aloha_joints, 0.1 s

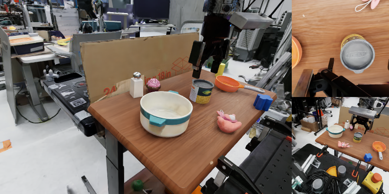R joints 3 17 -5 -130 1 146 -3, 537 -19 86, -1 0 -100, 0 100 0, 88. Camera 268 428 264, 68 -55 -48, -60 -79 6
[0.044, 0.296, -0.080, -2.262, 0.020, 2.546, -0.046, 1.00]

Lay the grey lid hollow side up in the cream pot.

[0.045, 0.291, -0.083, -2.264, 0.016, 2.542, -0.045, 1.00]
